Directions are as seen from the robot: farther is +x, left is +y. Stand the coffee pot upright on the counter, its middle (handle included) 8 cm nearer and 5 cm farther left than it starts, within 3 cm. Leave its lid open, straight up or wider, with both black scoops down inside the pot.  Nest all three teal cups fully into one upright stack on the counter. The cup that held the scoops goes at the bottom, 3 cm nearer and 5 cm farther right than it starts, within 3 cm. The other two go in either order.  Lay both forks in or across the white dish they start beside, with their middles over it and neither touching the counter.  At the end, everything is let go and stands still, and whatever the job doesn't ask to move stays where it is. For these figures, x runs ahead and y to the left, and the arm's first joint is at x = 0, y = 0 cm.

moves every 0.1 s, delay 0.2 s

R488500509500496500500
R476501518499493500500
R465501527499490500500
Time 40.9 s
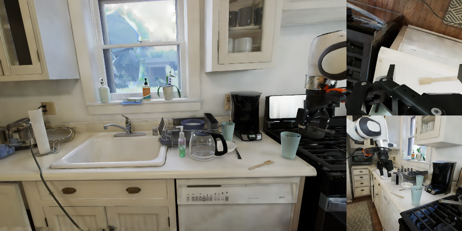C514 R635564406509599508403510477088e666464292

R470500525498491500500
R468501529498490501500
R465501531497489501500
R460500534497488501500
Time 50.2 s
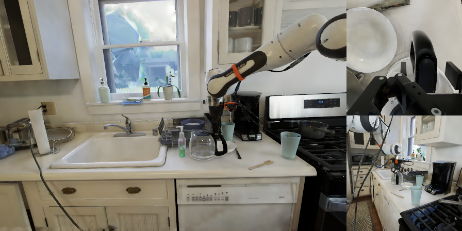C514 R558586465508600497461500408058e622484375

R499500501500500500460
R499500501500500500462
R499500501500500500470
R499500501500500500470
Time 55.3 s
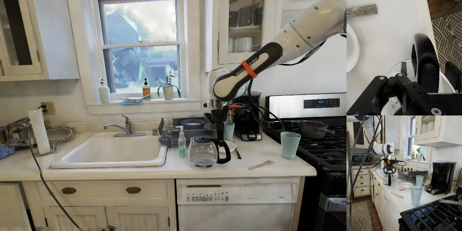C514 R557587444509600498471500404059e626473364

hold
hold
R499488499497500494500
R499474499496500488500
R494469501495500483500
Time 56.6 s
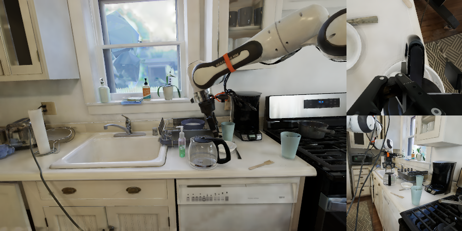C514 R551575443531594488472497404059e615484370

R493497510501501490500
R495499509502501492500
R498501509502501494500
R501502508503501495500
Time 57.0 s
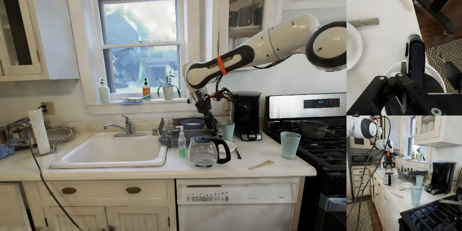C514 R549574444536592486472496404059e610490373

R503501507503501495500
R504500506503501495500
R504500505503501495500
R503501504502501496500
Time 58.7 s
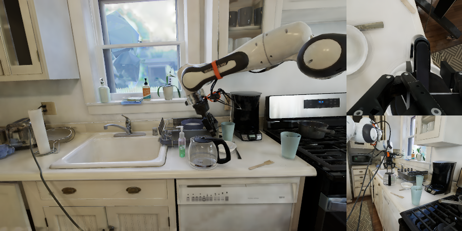C514 R549575446542590487470500405041e607496374

R506507497
R504506497501500503500
R503505497501500503500
R503506497501500503500
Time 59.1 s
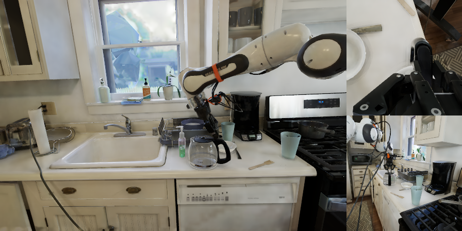C514 R551578445543589486469500405026e607496374

R502507497501501503500
R502505498501501503500
R502503498501500503500
R501501499501500503474
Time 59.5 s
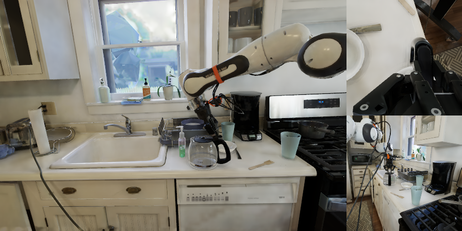C514 R552580445543589486469500405026e607495374

R501501499501500503474
R501501499501500503477
R501501498501500503487
R502501498501500503487
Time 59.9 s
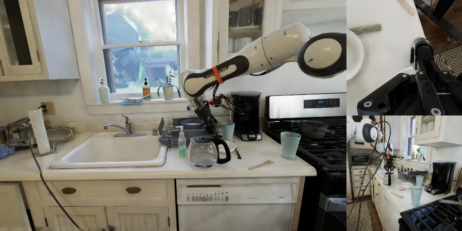C514 R552580445543589486469500405014e607495374

R502501496500500502487
R502501496
R502501495
R500501496
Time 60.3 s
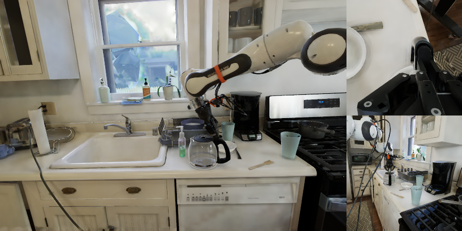C514 R552580446541591488469501405013e609493373

R499501497
R498501498
R498501498
R498501498
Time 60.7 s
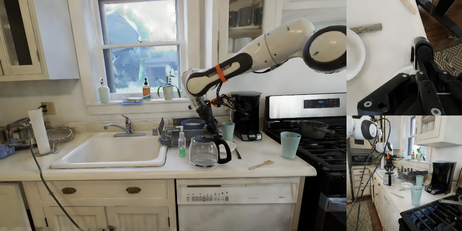C514 R553580445541591488469501405013e609492373

R498501498
R498501499
hold
hold
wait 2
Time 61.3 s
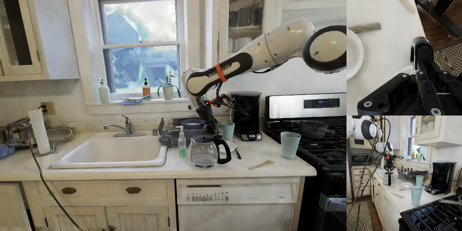C514 R552580445540591487469500405013e610491373

R500499500501500505490
R500496500503500510490
R501496500505500515490
R504495500506500517490
R508494498507499517490
R510494497507499517490
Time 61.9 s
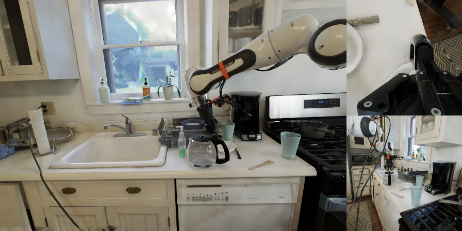C514 R550580445531594488468499405013e613488372

R511494496507498517490
R511493496507498518490
R511493495508497518490
R511493495508497518490
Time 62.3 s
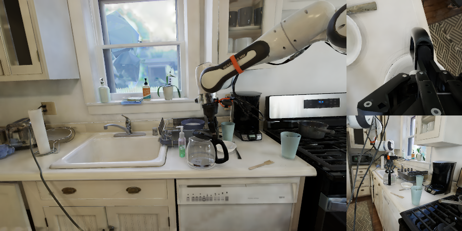C514 R550579446514599493466498406013e621478367

R511493495508497518490
R511493495508498518490
R511493495509498518490
R511493494509498519490
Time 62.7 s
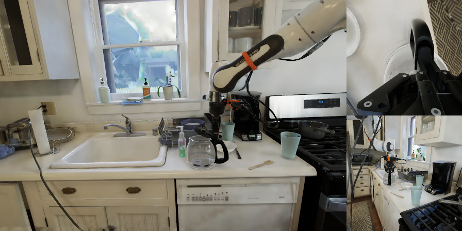C514 R550579446495600499467498406013e628471362

R511494494509498518490
R512494495509498517490
R512494495508497514490
R511494496508497513490
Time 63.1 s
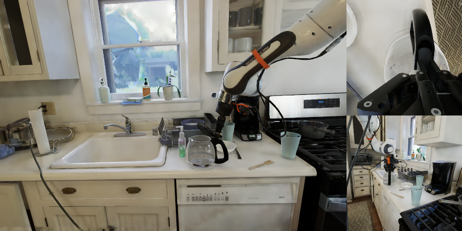C514 R551579445475597506466497406014e634467357

R510493497508498511490
R509493498507498510490
R508493498507498509490
R508493499507498509490
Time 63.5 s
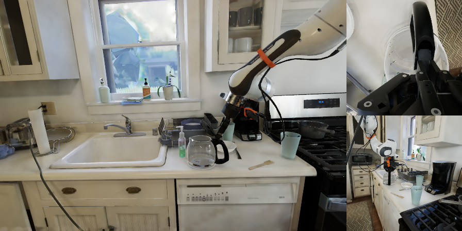C514 R552579444461592510467496406013e637465354

R508493499507498508490
R508494500507498507490
R508494500507498507490
R507493500507498507490
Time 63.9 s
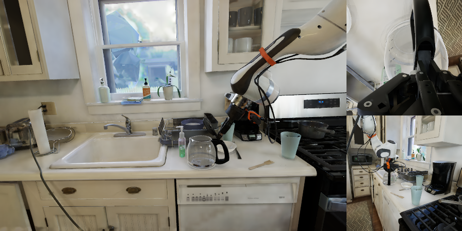C514 R552578444452587513467496406013e638464352

R507493501507498506490
R507493501506498506490
R507493501506498506490
R507493501507499507490
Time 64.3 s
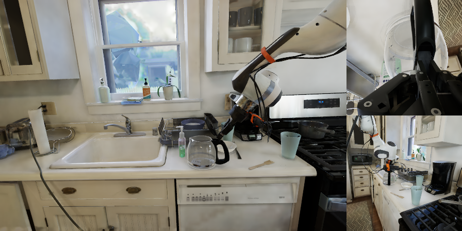C514 R553578444445582516467496406013e639463352

R507493501507499507490
R507494501507499507490
R507494501507498507490
R507493502507498507490
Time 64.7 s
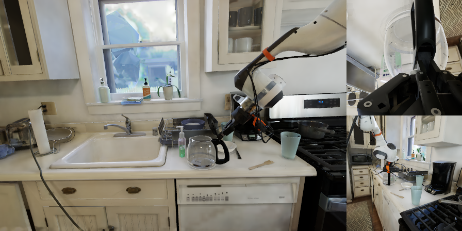C514 R553578443438576519467496406013e639463352

R508493502507498508490
R508493502506498509490
R508493501507498511490
R507493501507498512490
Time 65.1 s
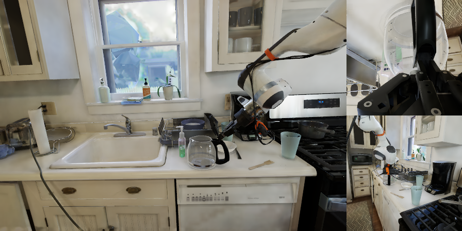C514 R553578443432570522466497406013e640463352

R507493501508498514490
R507493501508498515490
R507494501509498517490
R508495501510498518490
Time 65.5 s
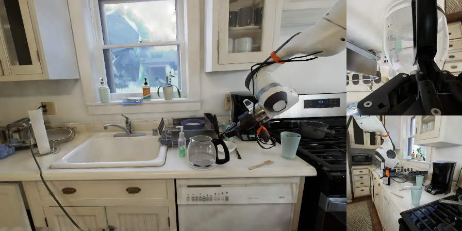C514 R554578443423559525466497406013e641463353

R507496502510498519490
R506497504510499519490
R505498504510499519490
R505498504510499519490
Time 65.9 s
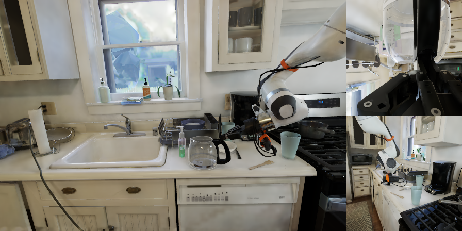C514 R555578442414542528468497405013e643464355

R504498505508499513490
R503498505506500507490
R502497505504500503490
R501496503504500501490
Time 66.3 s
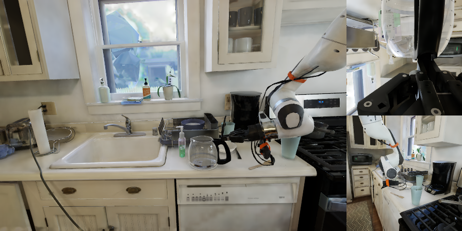C514 R556579442408525530468497405013e645466360

R501496503503499501490
R501496503503499501490
R501497503
R501497502
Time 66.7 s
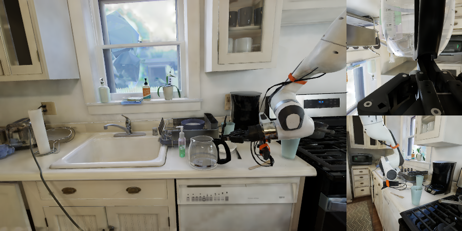C514 R556578443408524531468498405013e645466361

R500498501
hold
hold
hold
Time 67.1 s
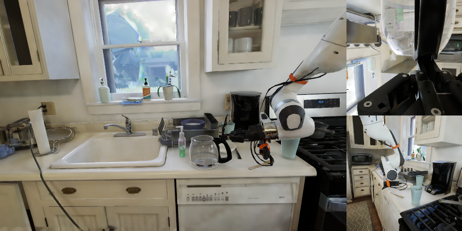C514 R557578443408522531468499405013e646466361

hold
hold
hold
hold
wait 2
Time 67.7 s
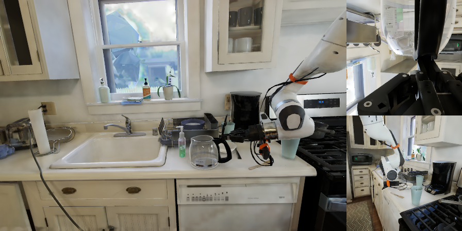C514 R557578443408522531468499405013e646466361

hold
hold
R501502500
R502504500
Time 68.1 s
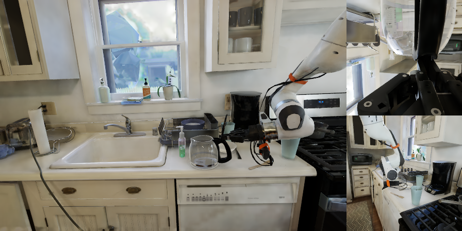C514 R556578443407522530469500405013e645466361

R503505500
R503506500
R502505500
R501504500
R501502499500500500527
R501502500501500500527
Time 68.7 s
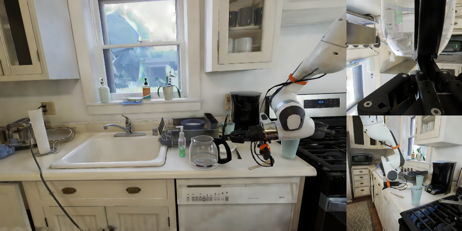C514 R557579443407523530469499405013e646467362

R501501500501500500526
R501503499500500500517
R502504499500501499509
R502504499
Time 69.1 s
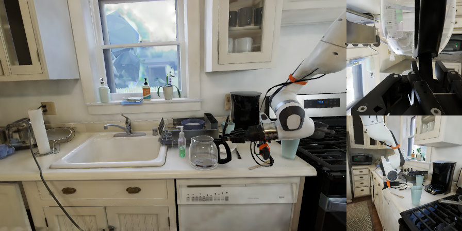C514 R557578443407522530469499405035e646467362

R502504499
R502504499
R502503499
R501502499
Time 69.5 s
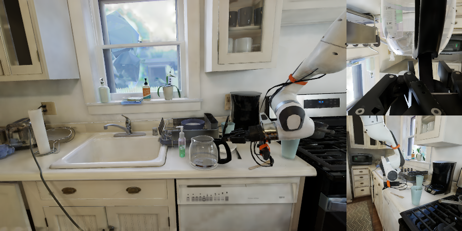C514 R557579443407522530469500405040e646467362

hold
hold
R513494497
R525488493
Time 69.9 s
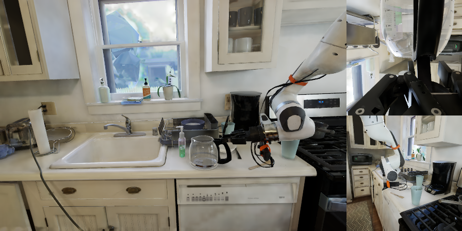C514 R557579443407523530469500405040e646467362

R534479490499500497500
R537468487499499495500
R532456486496499489500
R527449486493499483500
R527454489491501479500
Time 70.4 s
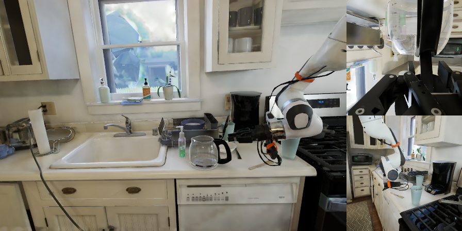C514 R565577442409526531468500405040e647464356

R529459493489504478500
R534474498487510480500
R539487503485514483500
R544498507484517485500
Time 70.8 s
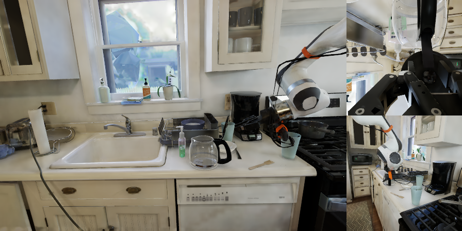C514 R573565442415544529466498406040e648458339

R546504510483518486500
R534504507488513490500
R536503510488513491500
R540503513487515490500
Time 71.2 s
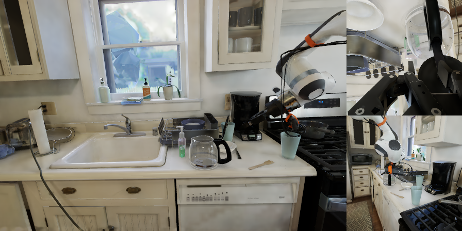C514 R585565445428561533452491413040e648457331

R533501511490512492500
R535499513490514491490
R538499516489515490490
R530498513491512492493
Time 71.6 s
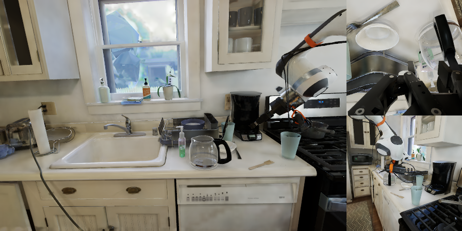C514 R595567447438571534441486421039e648457330

R531498515490513492500
R534499517489515491500
R540501520488517489500
R541502522487518489500
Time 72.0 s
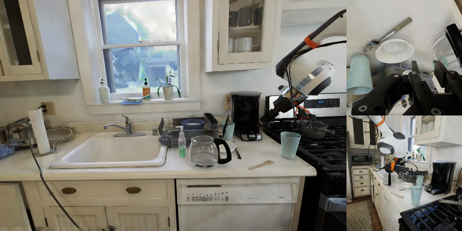C514 R604568450448579532431483430030e648457331

R541504523487518489500
R540506523486518489500
R541507523485518489500
R541507523484518489500
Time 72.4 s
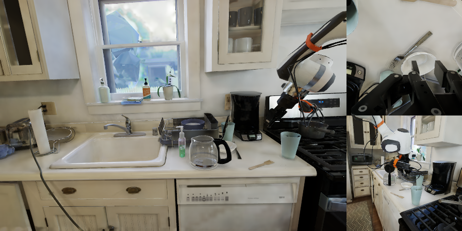C514 R617569454464588529418485444030e649457332

R543507523483519489500
R544507524483520489500
R531504519488515493500
R529504519489514493500
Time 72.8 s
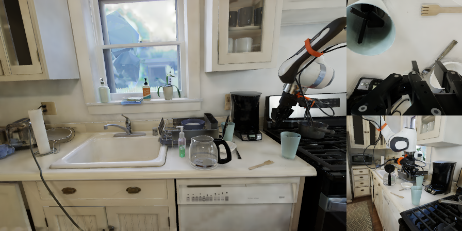C514 R630571459479596521408489462030e651458339

R528504516489513493500
R529503515488512492500
R522502513491509494500
R520501513492509495500
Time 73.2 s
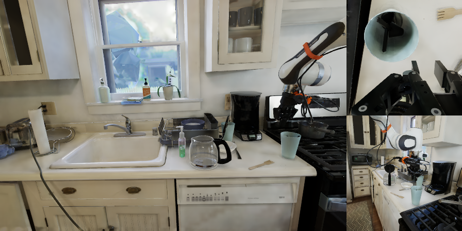C514 R639573463489598513404492475030e653460346

R519502511493508495500
R519501510493508495500
R518501509494507495500
R516500508494507495500
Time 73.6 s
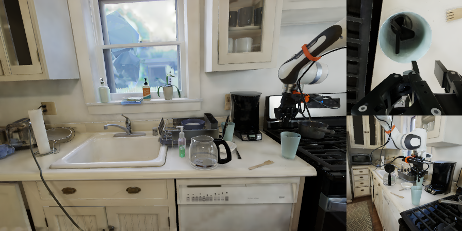C514 R644574465493599507402495482030e655461350

R515500508495506495500
R515500507495506496500
R515500507495506496500
R513500506496505496500
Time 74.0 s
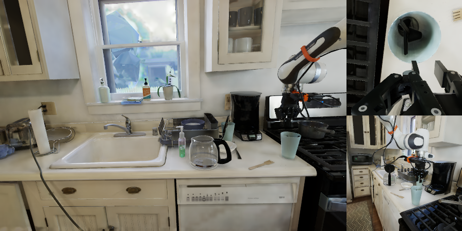C514 R647574467496600504401497487030e656462354

R510499505497504496500
R507499504497503497500
R506498503497502497500
R505498503498502497500
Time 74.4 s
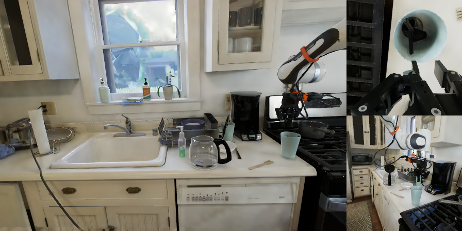C514 R649575467498600502401498489030e657463355

R505498503498502497500
R504499502
R502499502
hold
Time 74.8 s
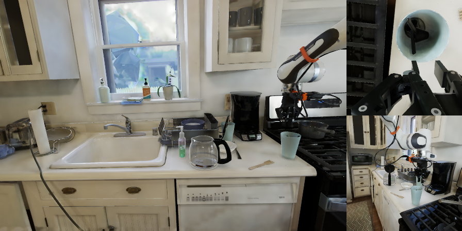C514 R650574468500600500400500491030e657463356

hold
hold
hold
hold
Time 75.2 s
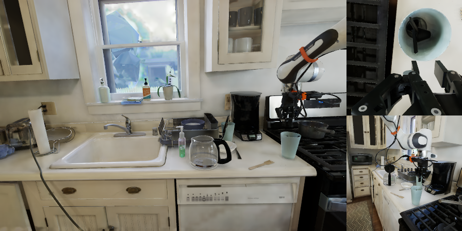C514 R651574468500600499400500491030e657464357

R500502494500492501500
R502505489500483501500
R504507484500476501492
R505509481500473501492
R507508479501472501494
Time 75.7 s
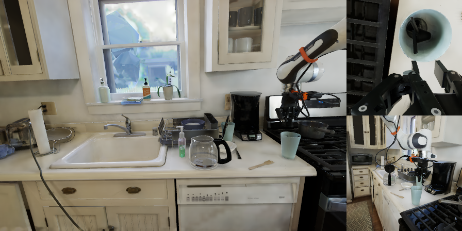C514 R651575468501600499401500483029e657464357

R507506478502471501500
R507504478503471502500
R506504479504471502500
R506504480504471502500
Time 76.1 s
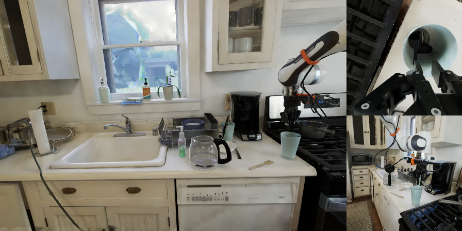C514 R652579463501600496410499457022e657464356

R505505480504471503500
R503511484504479503500
R502515487505487503500
R501520491505493503500
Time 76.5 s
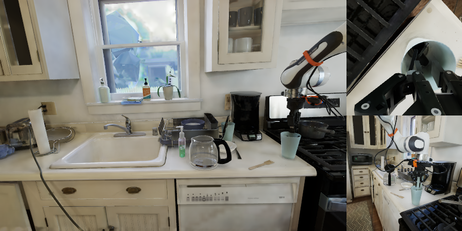C514 R654581459502600496425499433022e657462354

R501523493504496503500
R501523496504498502500
R501523499504499502500
R502517501504499502500
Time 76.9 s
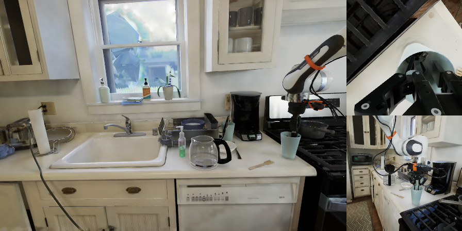C514 R654586456502600497431499428022e657462354

R502510502504499502500
R503505502504499501478
R504502502504499501478
R504501501503499501481
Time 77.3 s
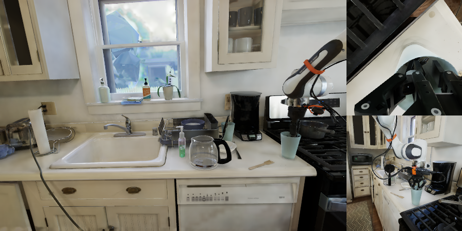C514 R653591456501600497431498428021e658463356

R504501501503499501491
R503501500503499501494
R502501499502499501494
R500500498501499501494
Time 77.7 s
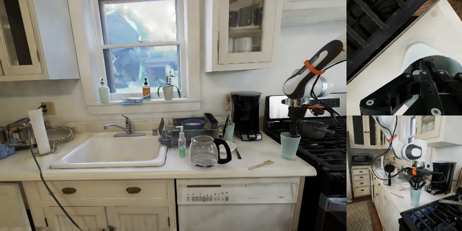C514 R654591456501600498431499428007e658463356

R499500497
R499500497
R499500497
R499500497
